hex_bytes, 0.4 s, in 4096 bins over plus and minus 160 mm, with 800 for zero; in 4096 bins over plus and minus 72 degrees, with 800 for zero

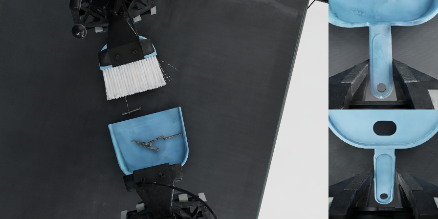R -103 636 271, -4 100 7, -96 -2 -28, 24. L -7 647 -87, -6 94 32, 98 -2 22, 22. Camera 693, -1 99 14, 100 1 0

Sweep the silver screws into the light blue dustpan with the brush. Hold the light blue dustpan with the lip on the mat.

80A7FE83D800800800FFF7D67FC86D800800800FFF
